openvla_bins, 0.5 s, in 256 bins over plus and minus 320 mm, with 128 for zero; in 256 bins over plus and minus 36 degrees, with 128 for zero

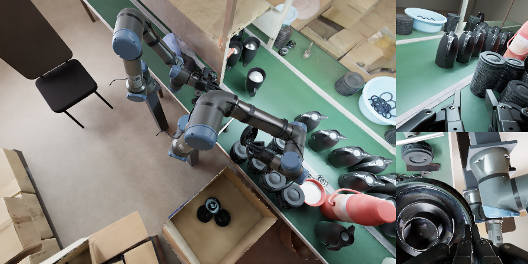R 245 61 1051, -66 -43 61, -72 57 -38, 3. L 144 -223 1167, 91 35 20, -17 79 -59, 30. Camera 1361, 0 -35 -94

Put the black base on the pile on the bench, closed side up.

139 91 119 165 112 111 0 151 140 101 133 198 136 90
